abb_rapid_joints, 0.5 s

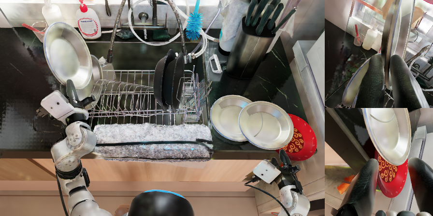R joints 20 -59 -30 -17 -10 7 36, 291 -336 92, 90 0 -44, 41 -35 84, 31. L joints -43 39 27 -31 -88 55 83, 347 299 283, 86 51 -3, 48 -79 38, 8. Camera -5 -7 864, 48 6 -88, 13 -99 1
T_ROB_R: MoveAbsJ [20.0,-58.5,-30.1,-16.6,-10.0,7.3,36.1], vmax, fine, tool0;
T_ROB_R: g_MoveTo 31.0;
T_ROB_L: MoveAbsJ [-42.8,39.0,27.1,-30.6,-87.8,54.5,82.7], vmax, fine, tool0;
T_ROB_L: g_MoveTo 7.5;

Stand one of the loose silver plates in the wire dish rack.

T_ROB_L: MoveAbsJ [-39.4,39.0,9.5,-29.7,-72.0,56.8,75.1], vmax, fine, tool0;
T_ROB_L: g_MoveTo 0.0;
